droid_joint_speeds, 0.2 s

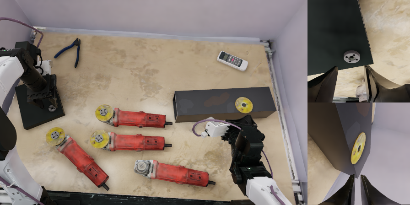R joints 7 63 14 23 13 -87, 314 -355 112, 89 -15 -44, 44 -4 90, 8. L joints 11 121 96 -64 1 0, 366 370 62, 0 0 -100, 18 -98 0, 46. Camera 42 -24 822, 41 -1 -91, 3 -100 2

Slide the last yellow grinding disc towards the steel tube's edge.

[-0.11, 0.07, 0.63, -1.11, -0.19, -0.06, 0.52, 0.00, 0.00, 0.00, 0.00, 0.00, 0.00, 0.52]
